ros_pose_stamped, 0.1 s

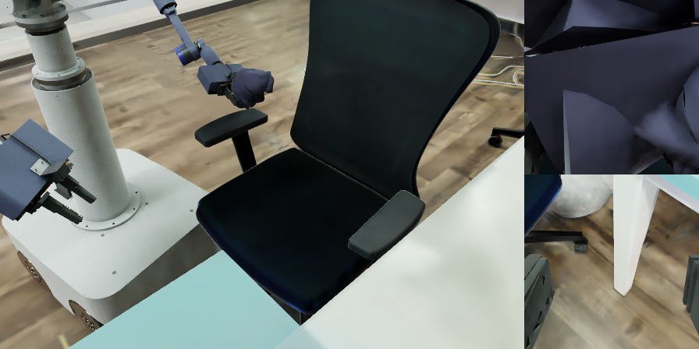R 374 -299 875, 63 34 -70, 48 -88 1, 41. L 207 318 739, 89 -40 -23, -36 -91 18, 36. Camera 906 -510 1353, -46 62 -64, 80 60 0
right_pose: {position: {x: 0.3744, y: -0.2986, z: 0.8747}, orientation: {x: -0.894, y: -0.228, z: -0.374, w: 0.092}}
right_gripper: {position: 0.0406}
left_pose: {position: {x: 0.2072, y: 0.3175, z: 0.7386}, orientation: {x: 0.779, y: -0.091, z: 0.591, w: 0.187}}
left_gripper: {position: 0.0355}

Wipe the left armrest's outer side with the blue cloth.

right_pose: {position: {x: 0.3745, y: -0.2988, z: 0.8745}, orientation: {x: -0.894, y: -0.228, z: -0.374, w: 0.092}}
right_gripper: {position: 0.0411}
left_pose: {position: {x: 0.1446, y: 0.3414, z: 0.7349}, orientation: {x: 0.781, y: -0.110, z: 0.594, w: 0.158}}
left_gripper: {position: 0.0247}
